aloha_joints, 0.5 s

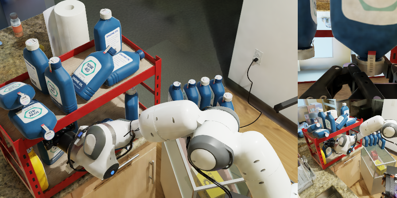R joints -21 39 19 -89 -155 142 148, 875 -112 223, 94 -34 -8, 34 94 0, 42. Camera 198 617 1315, 24 -65 -72, -94 -35 0
[-0.362, 0.686, 0.340, -1.549, -2.704, 2.486, 2.575, 0.48]

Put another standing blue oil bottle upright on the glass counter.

[-0.336, 0.360, 0.350, -1.933, -2.363, 2.259, 2.456, 0.02]
